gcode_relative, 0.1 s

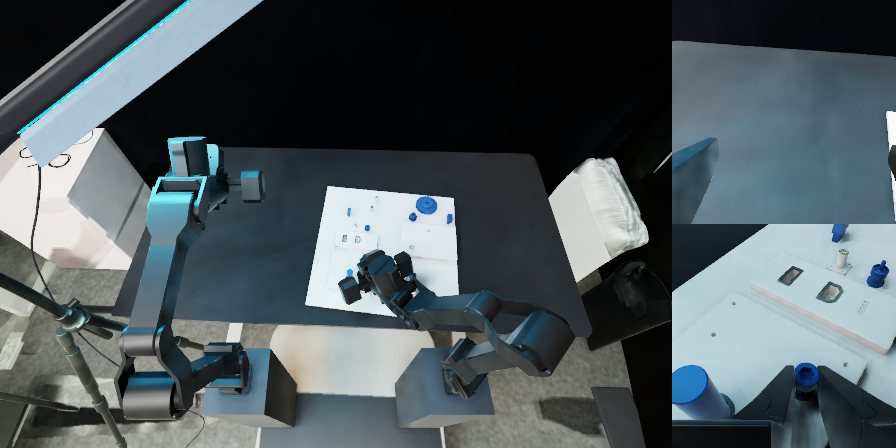R 268 -50 36, 74 36 -57, 44 -90 0, 9. L 352 252 284, 78 0 -63, 0 -100 0, 86. Camera -134 4 867, 54 2 -84, 0 -100 -2

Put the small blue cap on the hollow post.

T1 G91 G1 X0.1 Y-0.4 Z-1.7 A0.0 B0.0 C0.0 S0.0
